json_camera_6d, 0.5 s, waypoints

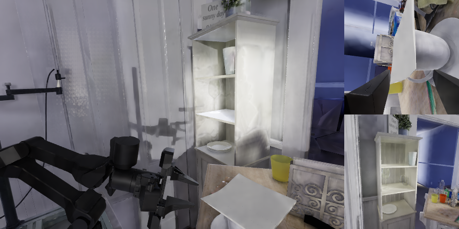R 47 192 404, 98 19 -7, -19 98 -2, 47. Camera 402, -5 -98 -19
{"arm": {"position": [0.047, 0.192, 0.404], "rotation": [-0.067, -0.029, -0.997, -0.195, 0.981, -0.015], "gripper": 0.047}}

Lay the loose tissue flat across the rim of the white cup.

{"arm": {"position": [0.030, 0.173, 0.403], "rotation": [-0.063, -0.029, -0.998, -0.199, 0.980, -0.016], "gripper": 0.068}}
